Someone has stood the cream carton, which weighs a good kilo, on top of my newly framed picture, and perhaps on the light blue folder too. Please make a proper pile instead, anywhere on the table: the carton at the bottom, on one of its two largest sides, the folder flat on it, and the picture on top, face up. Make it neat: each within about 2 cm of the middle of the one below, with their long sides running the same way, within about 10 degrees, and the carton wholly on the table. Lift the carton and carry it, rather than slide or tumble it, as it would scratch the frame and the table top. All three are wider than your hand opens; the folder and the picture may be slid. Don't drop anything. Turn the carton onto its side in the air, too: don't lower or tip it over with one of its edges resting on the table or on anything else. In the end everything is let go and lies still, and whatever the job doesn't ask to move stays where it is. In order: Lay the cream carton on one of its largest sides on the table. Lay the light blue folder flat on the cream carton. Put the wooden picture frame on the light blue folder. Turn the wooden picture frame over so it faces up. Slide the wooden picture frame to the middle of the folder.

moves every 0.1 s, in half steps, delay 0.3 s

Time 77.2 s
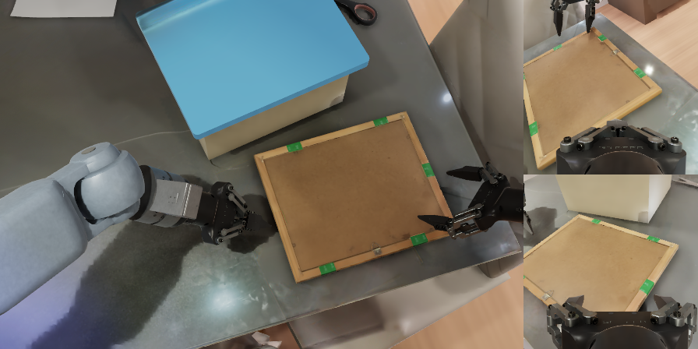C568 R567749340435567535558514580097e649650244 L504750326570572504479525405000e399655261

R496518500 L504520500e511494515
R486510497 L512514501e515490519
R480506495 L516504505
R482502495 L512500505
R484498493500496500500 L506498502
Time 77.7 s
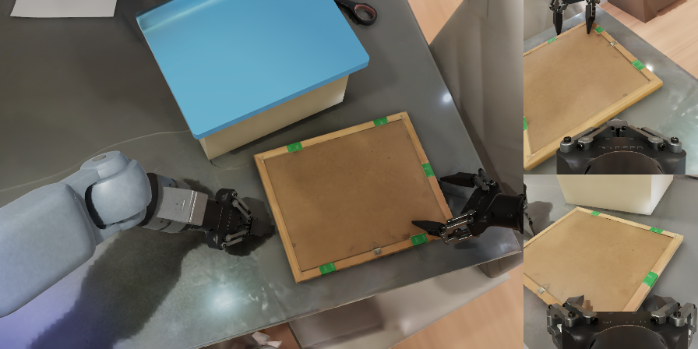C568 R566755339435567536558514580097e648652246 L506756326569572503479524405000e402657264

R481496489498496502500 L510492503500500498500
R475496486498494504500e500510498 L512490503
R471494484498494504500e500512498 L514488503502502496500
R473494484498494504500 L514488503
R473482486498494504500 L516476503
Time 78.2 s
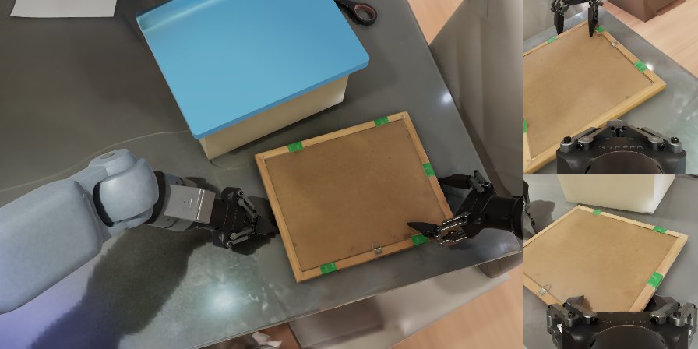C568 R565755339436568536558513580097e648652246 L508756326569572503479524405000e403656266

R473470486500494504500 L516466503e502482502
R473472488500494506500 L516468503e502482502
R473470488500494506500 L514466503
R473466486498494504500 L514462499
R473462488500494504500 L514460501
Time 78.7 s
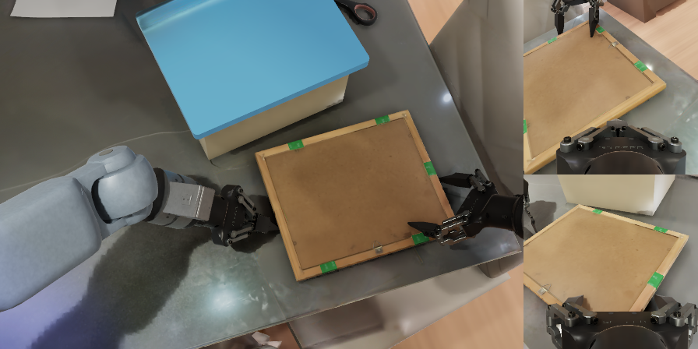C568 R565754339436568536558513580098e648652245 L508754327569572503479524405000e403654266

R473474488500494506500 L514472501
R473486486500494506500 L516482501
R473490486498494504500 L514484501
R473490486498494504500 L514484503
R473490488500494506500 L514484503
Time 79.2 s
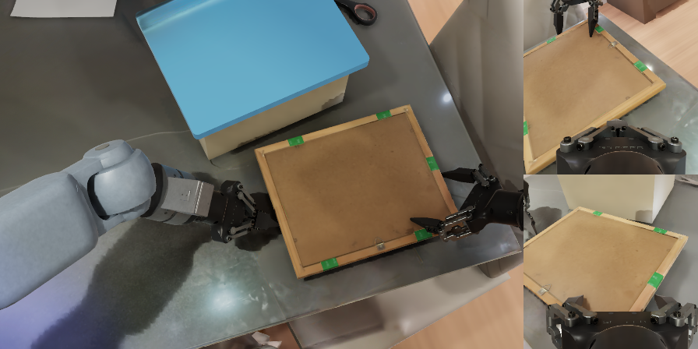C568 R565749339436568536558513580098e649651244 L508750327569572503479524405000e402652265

R473490488500494506500 L514484503
R473490488500494504500 L514484503
R473490488500494504500 L514484503
R473490488498494504500 L514484503
R473490488498494504500 L514484503
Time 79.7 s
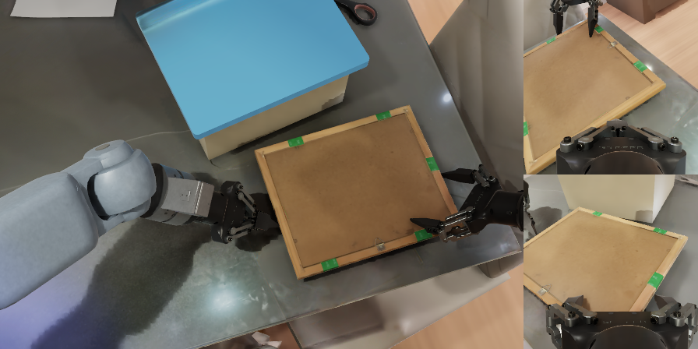C568 R565749339436568536558513580098e649651244 L508750326569572503479524405000e402652265

R473488488500494504500 L514484503
R473488488500494506500 L514484503
R473488488500494506500 L514484503
R473490488500494504500 L514484503
R473490488500494504500 L514484503
R473480482500492506500 L518474501
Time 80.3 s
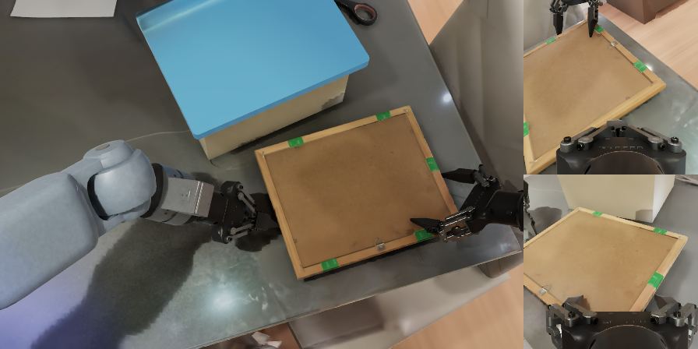C568 R565749339436568536558513580098e649651243 L508750326569572503479524405000e402652265

R472470476500492506500 L522464498
R472464474498492506500 L526456496502500494500
R468464472498490506500 L529454494502502494500
R466474475500490506500 L526464498502502494500
R464470477500490506500 L522462500504502494500
R462464475498490506500 L520456499502500494500
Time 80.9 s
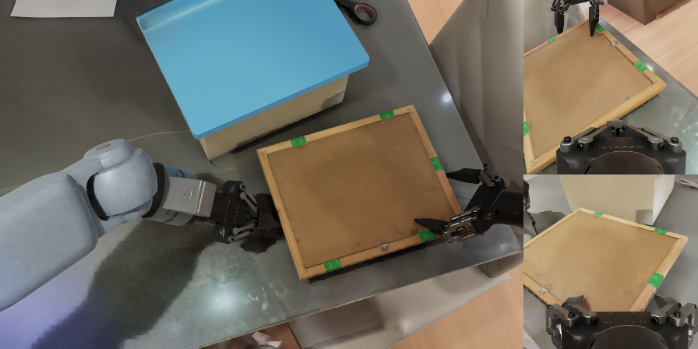C568 R566746338436568535558513580098e651650241 L509747325569572503479524405000e402651264

R464456475498490506500 L522448500502500494500
R464456475498490506500 L522448500504500494500
R464458475498490506500 L522448500504502494500
R464458475499490508500e505502488 L522450498
R464468475499490508500e505506490 L520458499
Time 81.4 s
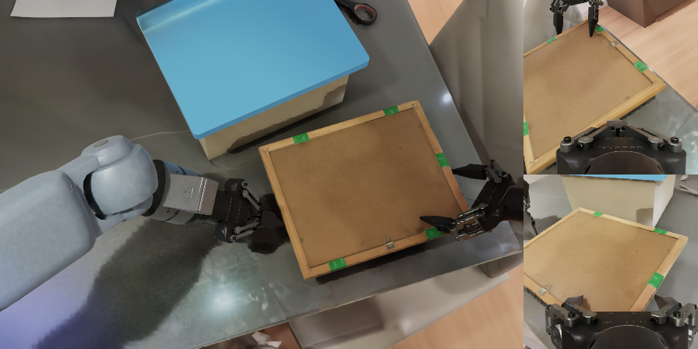C568 R566740337436568535558513581099e652648239 L510741324569572503479524405000e400649263

R462470475498490506500 L518460499
R464464473498490506500 L518456499502500496500
R466456475498490506500 L520450501
R466458475498490506500 L520450499
R464458477500490506500 L518450499
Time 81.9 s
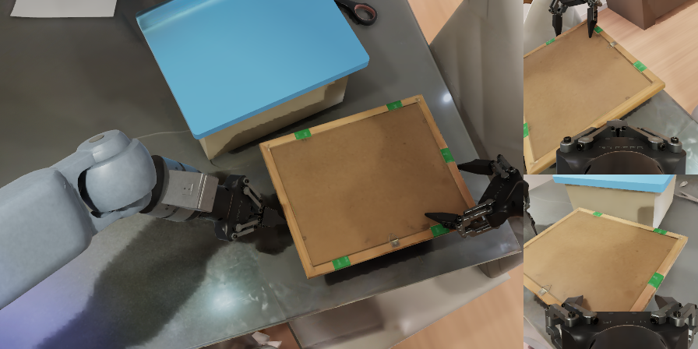C568 R567734336435568535557513581099e653647236 L510735323569572503479524405000e399647261

R464458475498490506500 L518450499
R466458475498490506500 L518450497502500496500
R464468477499490508500 L516462499
R464468477498490506500 L516462499504500494500
R464462475498490506500 L514458499
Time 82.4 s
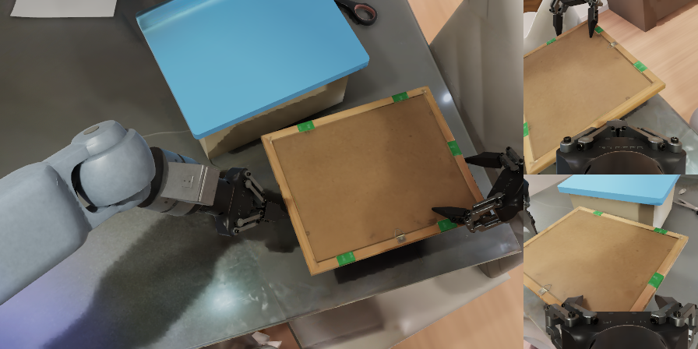C568 R568727336436568534557513581099e654645233 L511727323569572503480524405000e398645259

R463454479500490506500 L516452501
R466456477498490506500 L516452501
R464458477498490506500 L514454499
R463458479500490506500 L514452501
R466458477498490506500 L514454499502500496500
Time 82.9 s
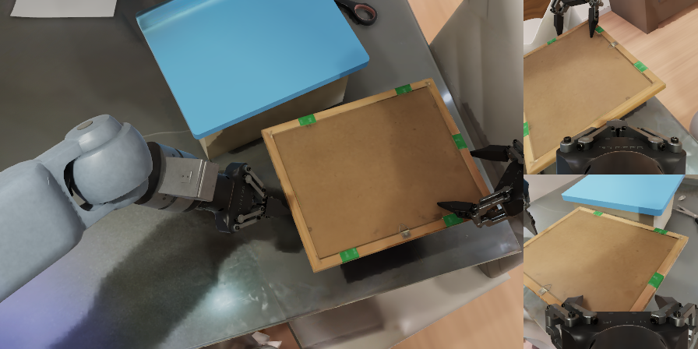C568 R568721336435568534556513582099e654644232 L511721323569572504481524405000e397643257

R461460483498490506500 L510456505
R455462489497490508500 L505458508
R452464493498490506500 L501458514502498496500
R454462495500490506500 L501458518
R454462495500488506500 L503458516
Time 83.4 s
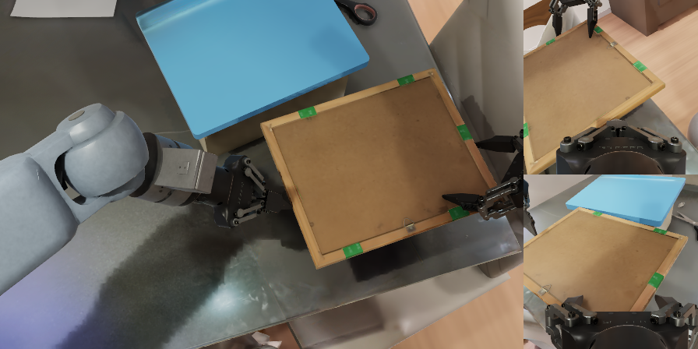C568 R567714336435568534556513582099e654642231 L511714322569572504481524405000e397641256

R459470489498490506500 L505466512
R454478493498490506500 L501472518504498496500
R448482496498490506500e482476531 L496476522
R446482500498488506500e479474535 L494476524
R448482502500488504500 L496476526504498496500
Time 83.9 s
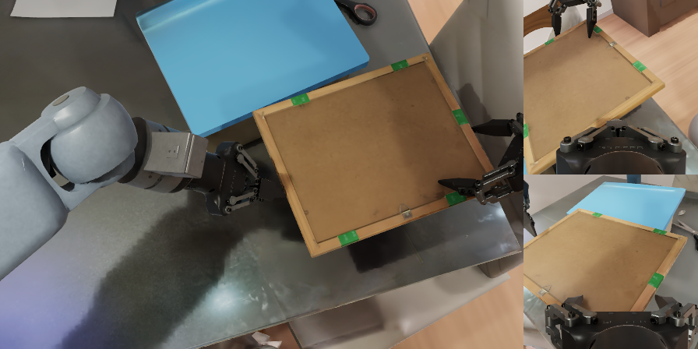C568 R565708340435568533555513583099e653640235 L509709325569572505482524405000e396640255

R448484502498490506500 L496476524
R446484500498490506500 L496476524
R448482498498490506500 L498476522
R448484498498490506500 L498478522504500496500
R448488500498490506500e476482532 L498480524
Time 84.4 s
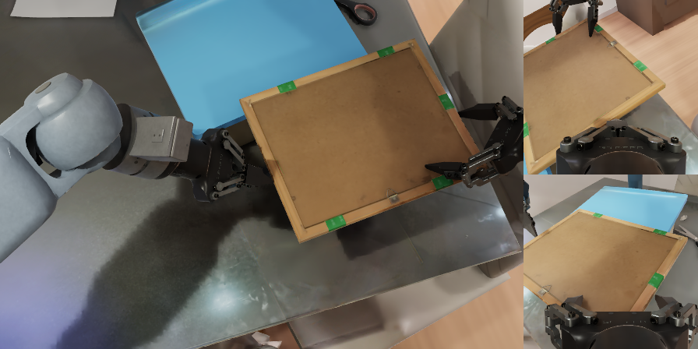C568 R560707345434568532554513583099e649636241 L504708329569572506484523404000e396640255

R446490500498488506500e473480534 L498482524
R448490500498488504500 L498484524504500496500
R446490498498490506500 L498486524
R444490498498490506500 L496486522502500496500
R444488500498490506500 L496486522
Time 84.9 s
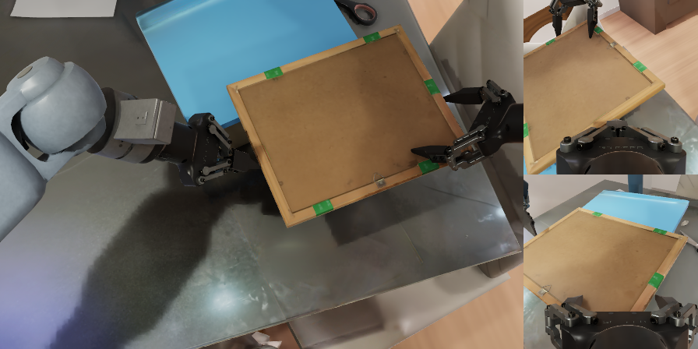C568 R556706351434568531552513584099e644634248 L500707334569572507485524404000e397640256

R448486494498490506500 L503486516
R450486494498490506500 L505488516502500496500
R446488498497488508500 L503488518
R442486500497488508500 L499486520
R442486500498490506500e470486530 L500486522502498496500
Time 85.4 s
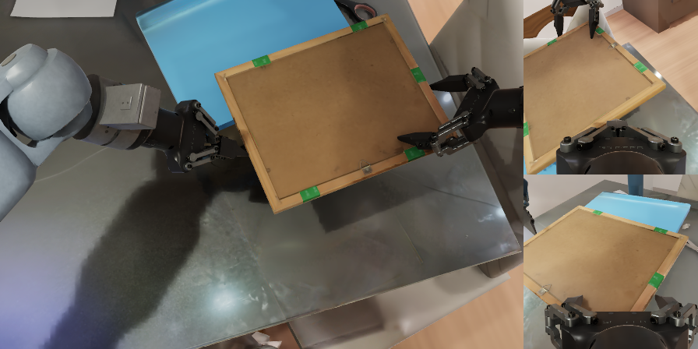C568 R552707355434568530552513585099e640633254 L496707339569572508486524404000e397640256

R442486500500490506500e468486530 L500488522
R442486500500488506500 L500488522
R442488500498488506500 L500486522
R448488492498490506500 L507486515
R446488492498490506500 L507486517
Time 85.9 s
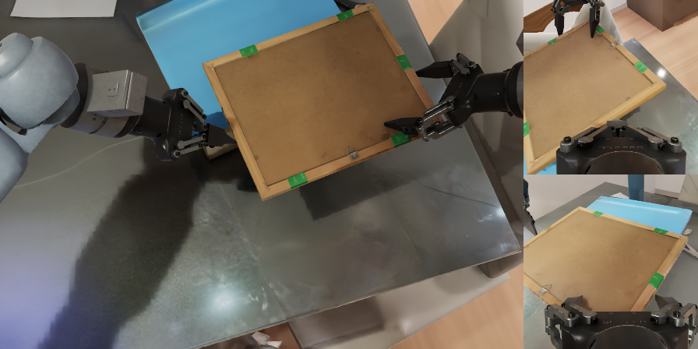C568 R547707361433568530550513585099e635632259 L492707344569572509488524404000e398640258

R442488496497490508500 L505486518502500496500
R440488498497488508500 L500486522e504508506
R440486498498488506500 L503486520
R440484500498490506500 L502486524504500494500
R440486500497490508500 L502484524504500494500
